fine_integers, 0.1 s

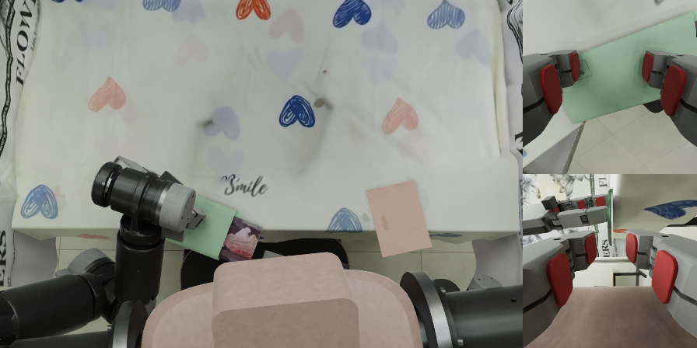R 135 1 7, 42 91 0, -1 1 -100, 45. L 270 165 22, 9 -9 -99, -75 -66 -1, 90. Camera 81 16 1173, 19 -2 -98, -11 -99 0
13480,83,705,-15397,3537,-3282,4510,26956,16461,2164,28214,-12664,1772,8971

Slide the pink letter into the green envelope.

12705,-1098,887,-15530,3750,-3470,4509,26940,16450,2161,28219,-12649,1775,8932
